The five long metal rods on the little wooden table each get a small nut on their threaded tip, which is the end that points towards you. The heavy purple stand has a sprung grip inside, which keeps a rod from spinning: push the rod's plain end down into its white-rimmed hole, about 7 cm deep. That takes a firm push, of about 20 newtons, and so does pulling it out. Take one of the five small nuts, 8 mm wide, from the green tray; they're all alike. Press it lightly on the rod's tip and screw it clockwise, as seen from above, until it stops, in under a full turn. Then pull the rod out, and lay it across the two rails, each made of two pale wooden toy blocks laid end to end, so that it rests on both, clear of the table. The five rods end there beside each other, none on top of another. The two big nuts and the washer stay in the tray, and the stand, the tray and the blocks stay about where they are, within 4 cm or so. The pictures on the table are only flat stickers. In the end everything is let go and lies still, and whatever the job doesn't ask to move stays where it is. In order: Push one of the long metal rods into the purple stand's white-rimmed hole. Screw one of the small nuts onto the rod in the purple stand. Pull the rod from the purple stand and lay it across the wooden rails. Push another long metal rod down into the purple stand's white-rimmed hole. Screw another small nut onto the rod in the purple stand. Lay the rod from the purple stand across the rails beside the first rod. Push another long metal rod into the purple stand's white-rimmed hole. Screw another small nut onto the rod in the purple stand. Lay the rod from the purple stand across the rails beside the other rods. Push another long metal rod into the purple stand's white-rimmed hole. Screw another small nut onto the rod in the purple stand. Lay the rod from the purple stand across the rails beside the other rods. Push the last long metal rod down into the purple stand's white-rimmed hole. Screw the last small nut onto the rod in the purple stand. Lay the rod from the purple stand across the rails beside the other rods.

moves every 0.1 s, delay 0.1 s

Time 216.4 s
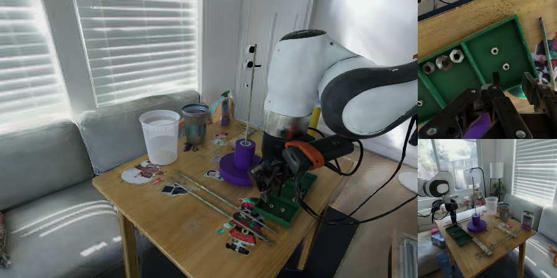C529 R539600358500600503412501452032e648495326

R504498496
R502497496
R501498497
R501499498
hold
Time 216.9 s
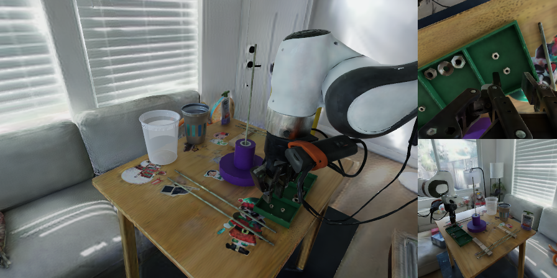C529 R540599357499600501411500454032e650495326

hold
hold
hold
hold
R500504501499500500485
R500507501499500500485
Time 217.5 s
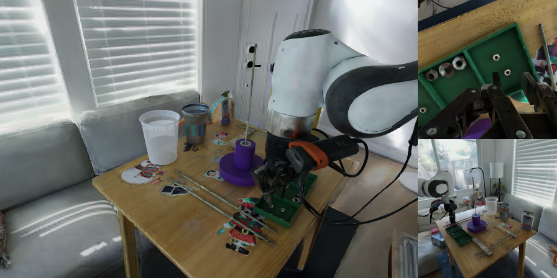C529 R540599357500600501411500454030e650495326

R500511501499500499489
R499513501
R497513502
R496513502
R494513503
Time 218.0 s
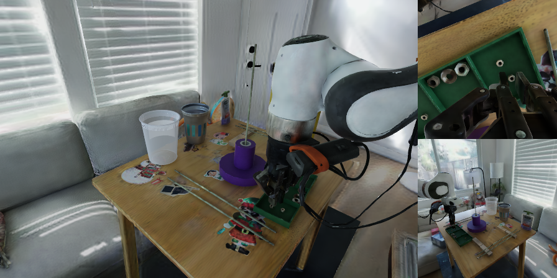C529 R541602356501600499411501455017e649495326

R494511503
R493510503
R493510503
R493508503
R494507503
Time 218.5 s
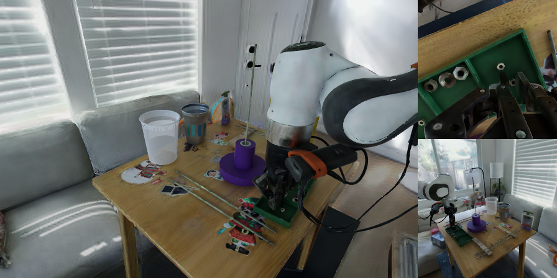C529 R542604356502600499411501455017e648495326

R494505503
R494504503
R494504504
R494504504
R495504503
R497504502
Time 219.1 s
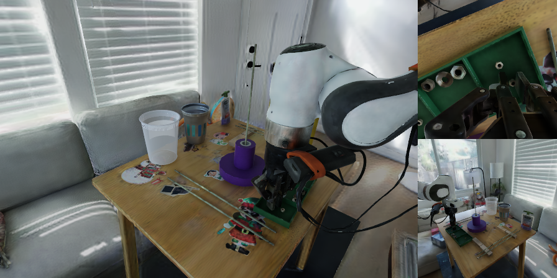C529 R541605356501600500411501455017e648495326

R498504502
R499503501
hold
hold
hold
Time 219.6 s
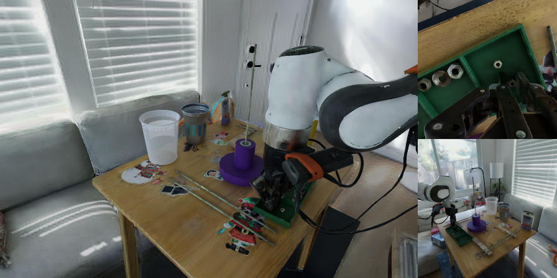C529 R540606357500600500411500454017e647495326

R500499501500500500483
R500500501500500500483
R500500501500500500487
R500500501500500500493
R500499501500500500493
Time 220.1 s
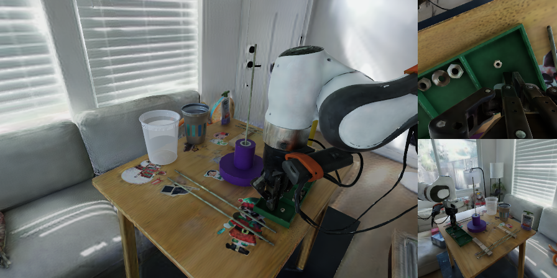C529 R540606357500600500411500454007e647495326

R500499501500500500493
R500488501
R500476501
R500462503500492500493
R500452504500484500493
R501447505500478500493
R502447506500475499493
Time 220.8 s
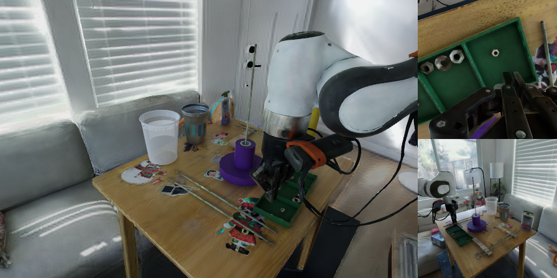C529 R538598358499600500416499446007e648495326

R503449507500474499493
R502451507500474498493
R501452506501473498493
R501452506501473498493
R501452506501473499493
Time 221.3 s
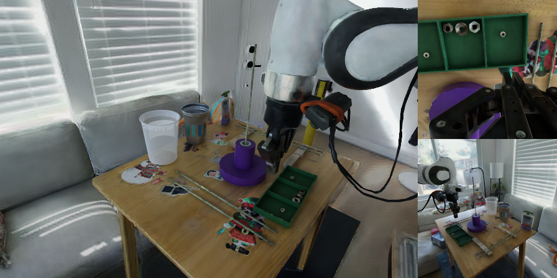C529 R538582361499600499438499422007e652495326

R501452507501473499493
R501451508501473498493
R501451508502473498493
R500452508502473498493
R500453509502473498493
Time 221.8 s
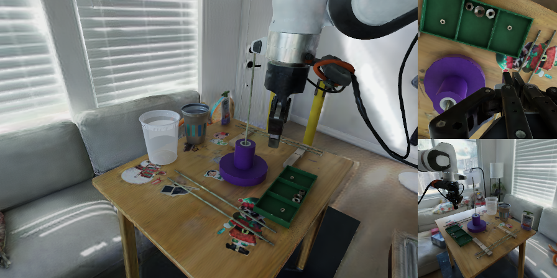C529 R537566364498600498469498405007e652495327

R499453510502473498493
R498454511502473498493
R497454512502473497493
R496454512502473497493
R495454513502474497493
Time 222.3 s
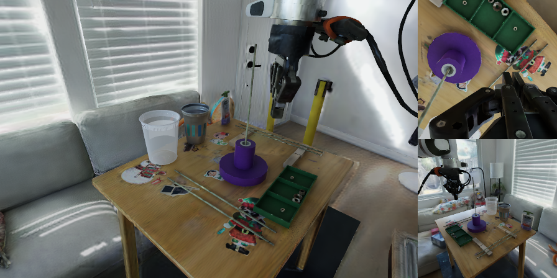C529 R537550367498600498504498400007e650495328

R494453513502474498493
R493452514502474498493
R492452514502474498493
R491451516501474498493
R490450517501474498493
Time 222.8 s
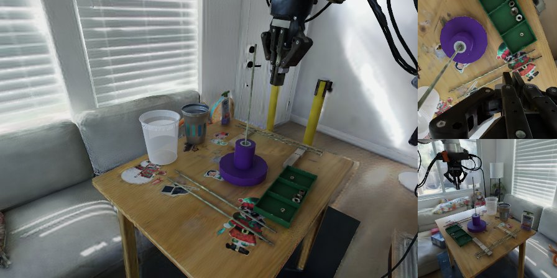C529 R536535372498600499537500407007e643495330

R489449520501474497493
R488449522501474497493
R486454525502476498493
R484459529502477498493
R484474530502483498493
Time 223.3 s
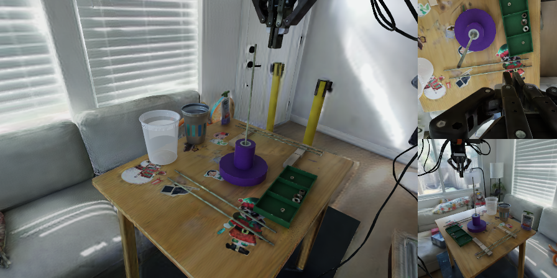C529 R533518380498600498567500425007e630498332

R485486528502488498493
R487495524503492497493
R491497516502496497493
R493497512502498498493
R496497509
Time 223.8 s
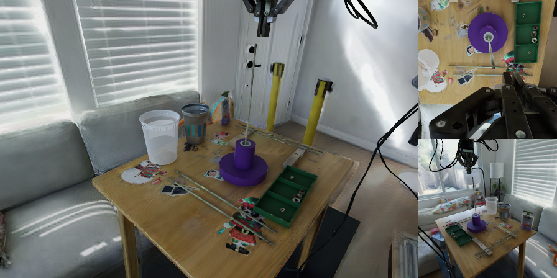C529 R529515389499600499577500436007e615503337

R497497508502499499493
R499497507
R499498507
R499499507500500499493
R500499505
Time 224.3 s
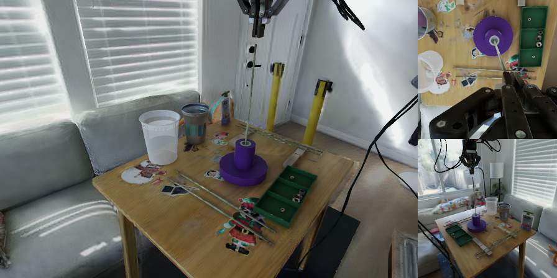C529 R527516393499600500579500438007e612505339

R500498503
R501497500
R501495498
R502495497
R502495498
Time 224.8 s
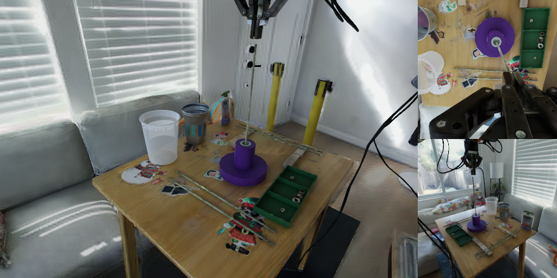C529 R527517394500600499579500439007e610507340

R502496499
R501498499
hold
hold
hold
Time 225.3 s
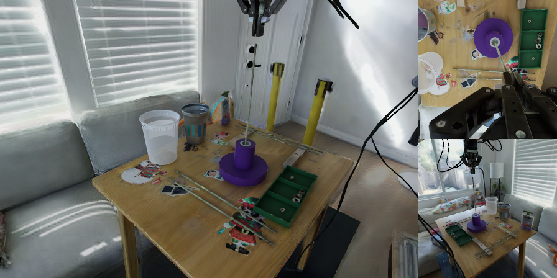C529 R527516394500600500579500439007e609507341

hold
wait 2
R501503499
R501506499
R501506499
R501507499
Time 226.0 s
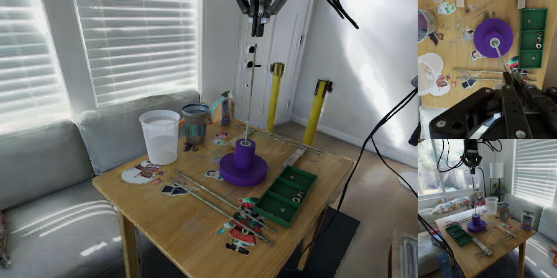C529 R527516394501600500578499438007e609507341

R501507499
R501506498
R502505497
R503503497
R503503498
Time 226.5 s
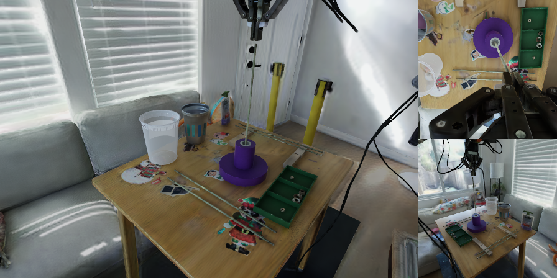C529 R527518394501600499578499438007e610507340

R503503498
R503503499
R504504498
R504507498
R503509499
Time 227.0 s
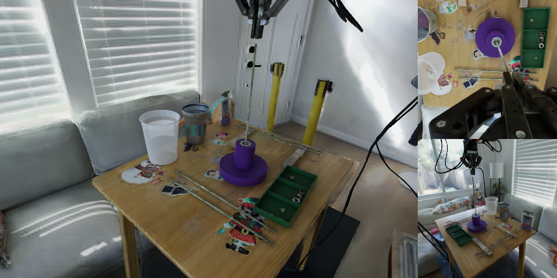C529 R527517393499600501578501438007e612505339

R501510501
R499507501
R499504501
hold
R500501500
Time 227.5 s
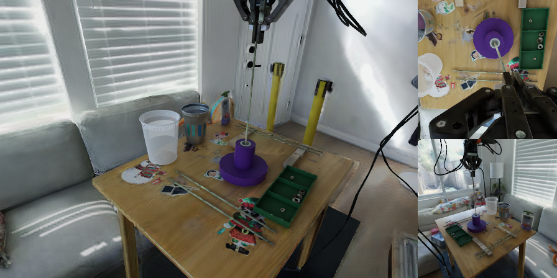C529 R527519394500600500578500438007e614504338

R500501500
R500502500
R500503500
R500503499
R500502499
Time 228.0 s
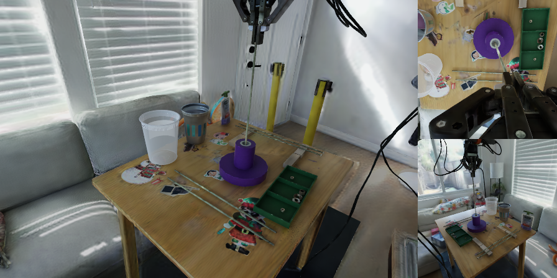C529 R527520394500600500578500438007e615504338

hold
hold
hold
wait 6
R500502499500523500493
R501502499500546500493
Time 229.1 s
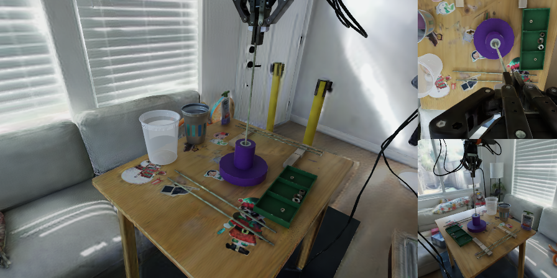C529 R527520394500600500577500436007e615503337

R501502499500563500493
R500502499500571500493
R500502499500573500493
R499501500500554500493
R499501501500555500493
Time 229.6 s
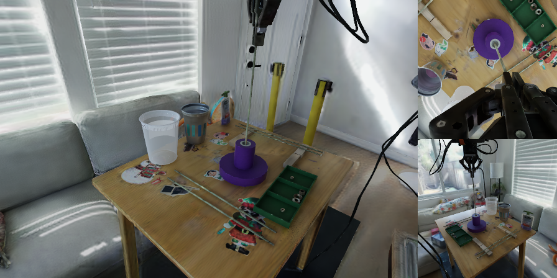C529 R528520393501600500511500401007e615503337

R499502501500561501493
R498502501500570501493
R498502501500575501493
R498502502500575501493
R499502502500556501493
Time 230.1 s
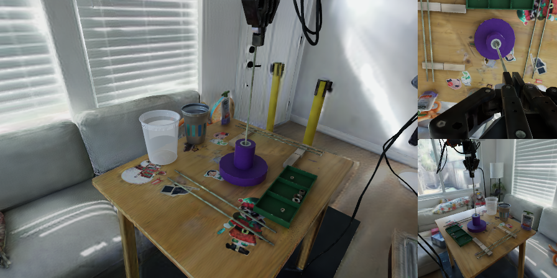C529 R528520392501600500434501424007e616503336

R498502502500557501493
R499502503499562501493
R498502503499571501493
R498502503499575501493
R497502503499577501493
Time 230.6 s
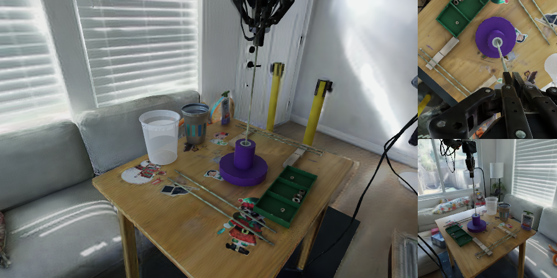C529 R528520392501600501400501497007e616503336

R496502503499578501493
R496502503499578501493
R498502503499576500493
R498502503499556500493
R498502502499557500493
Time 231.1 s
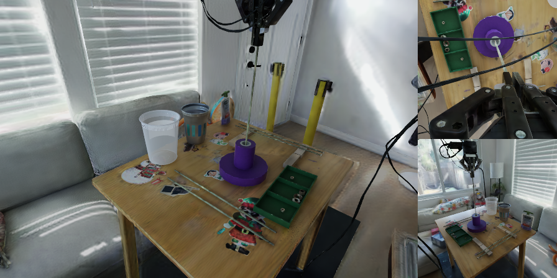C529 R527520392500600501440499580007e616503335

R498502502499562500493
R498502502499548500493
R499502502499529500493
R499502502499514500493
R499502501499507500493
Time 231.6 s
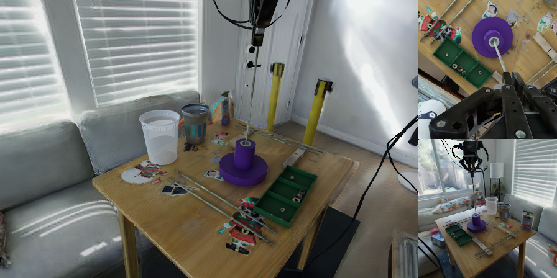C529 R527520393500600501493499600007e615503335

R499502501499503500493
R499502501
R499502501
R499502501
R499502501
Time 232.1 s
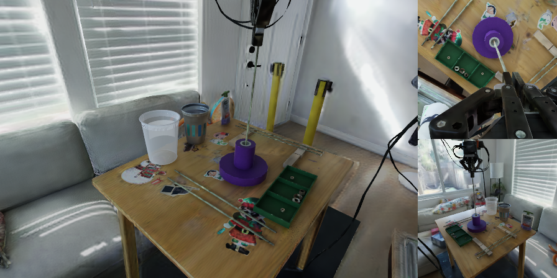C529 R527520393499600501497499600007e615503335

R499502501
R499502501
R499502501
R499502501
R499501501500500499521
R499500501500500499521
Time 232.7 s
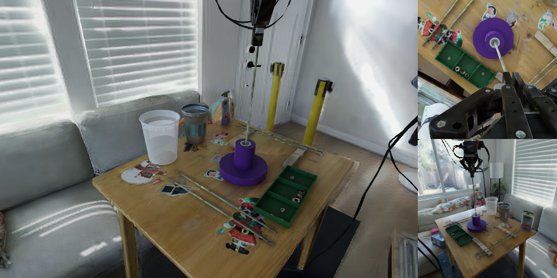C529 R527520393499600500497500600008e615503335

R499500501500500499520
R498497501500499500510
R499486501499497505500
R501478502498496509500
R506477507496493515500
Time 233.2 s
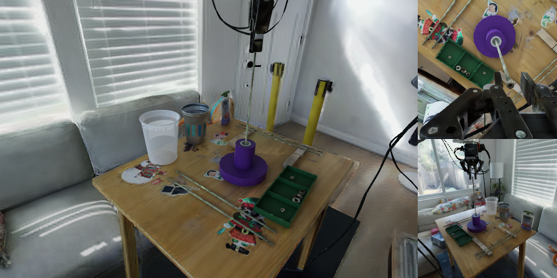C529 R526523393501600498498502600028e615503335

R510481511494490520500
R513488512491489524500
R516494510489488526500
R514503505489487527500
R511509500489486527500
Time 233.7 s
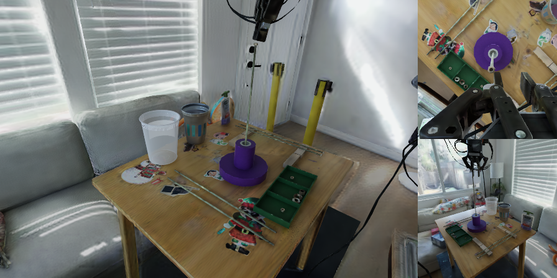C529 R530519400477597489489509599028e627499336

R506518493489486527500
R503523490490486527500
R501527488490487527500
R501527488491487527500
R501526488491487528500
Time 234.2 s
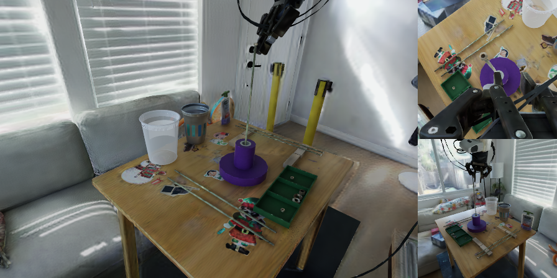C529 R530528401453583470472518594028e643496337

R502525490492488528500
R502524491492488528500
R501523491493489527500
R500522491493489527500
R498522492493490527500
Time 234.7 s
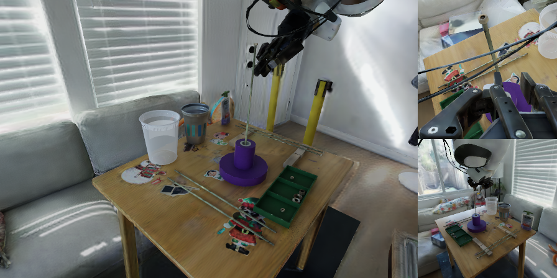C529 R531539399437563454456520588028e650496338

R498522493493490527500
R498524495494490526500
R498525496494489525500
R496527498495489524500
R494529499496490523500
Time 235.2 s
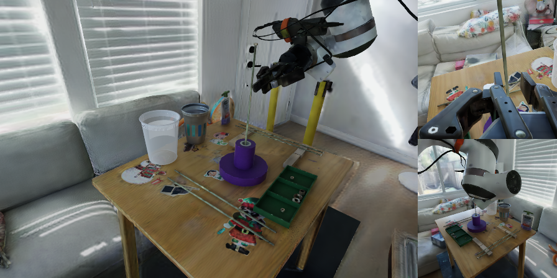C529 R532547397427531439441516579028e644497341

R491533500498491521500
R491530501500493514500
R489526499500494511500
R489517495500494510500
R489509493500494509500
